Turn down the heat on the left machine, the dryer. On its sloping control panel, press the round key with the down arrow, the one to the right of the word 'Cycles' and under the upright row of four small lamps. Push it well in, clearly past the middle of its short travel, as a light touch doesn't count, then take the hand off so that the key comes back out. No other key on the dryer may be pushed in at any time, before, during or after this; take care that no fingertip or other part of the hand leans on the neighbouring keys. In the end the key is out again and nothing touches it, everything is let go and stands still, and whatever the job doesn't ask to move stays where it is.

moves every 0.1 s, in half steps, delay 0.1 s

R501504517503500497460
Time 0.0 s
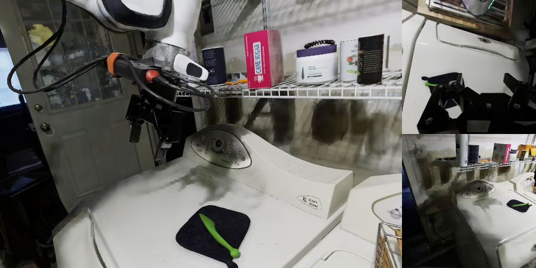C516 R463540372460591493430475566089e391442319

R504510535504500493460
R507518563509502486460
R508526587511502483460
R504524582511504483460
R506526586511504483460
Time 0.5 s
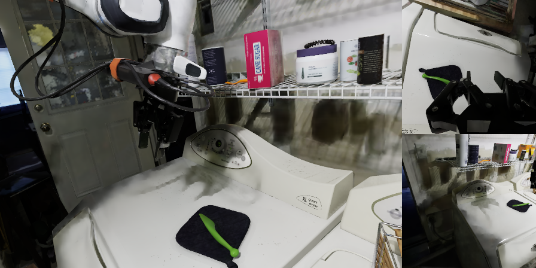C516 R464543380466594496427477565051e391442320

R508526587513506482460
R510528594515506482465
R506520570512506486475
R508522572510506488485
R511522577512506486495
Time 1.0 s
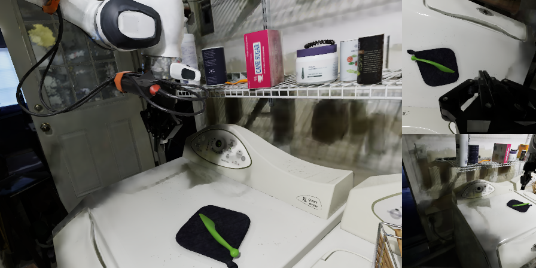C516 R465547395477597503425480564003e392442323

R512526591514506483500
R508522572512504486500
R506524573512504486500
R510526579513504485500
R514528590513506482500
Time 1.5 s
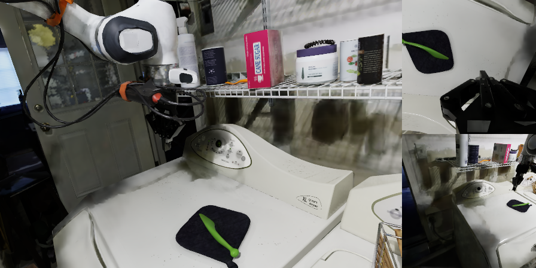C516 R467551407485599509424483563000e393443326

R509522570510506488500
R509526573510506488500
R514526577513504485500
R519530589514504483500
R512524570510504488500
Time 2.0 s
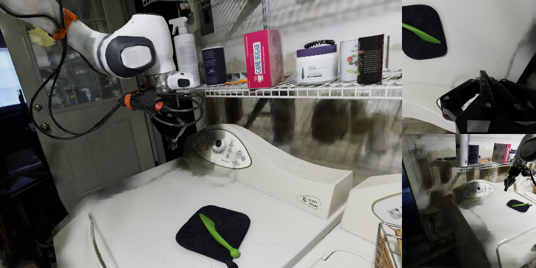C516 R470556422497599517423487563000e396444331

R512528573510504488500
R520528579511504483500
R525528592514504480500
R521522572510504485500
R524526575509504484500
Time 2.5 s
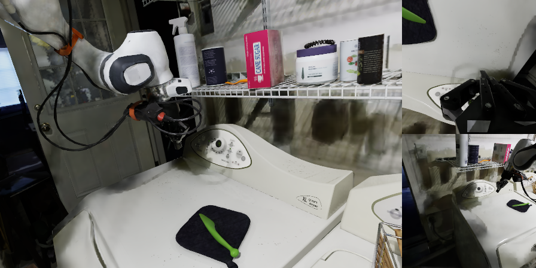C516 R471561435506597525423489563000e400446338

R530528580510504482500
R535532592511502481500
R526528574507502485500
R529532577509502484500
R535534579510502482500
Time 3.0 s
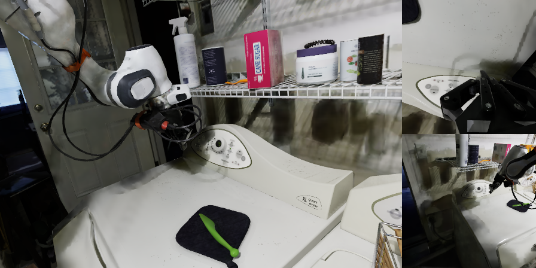C516 R474566446515594530423492563000e404449345

R540536586512502479500
R535532571509502484500
R534532565509502486500
R536528559509502486500
R537524555509502486500
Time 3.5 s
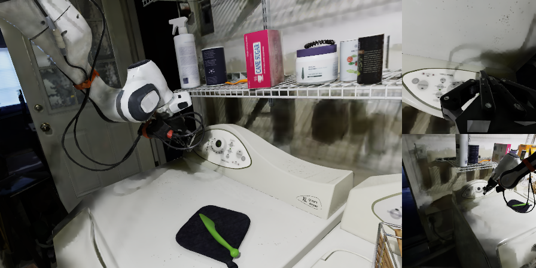C516 R478573458524590536423496563000e409455356

R534522550506502487500
R528518542505502488500
R526514537505502491500
R523510532505502491500
R524508528505502491500
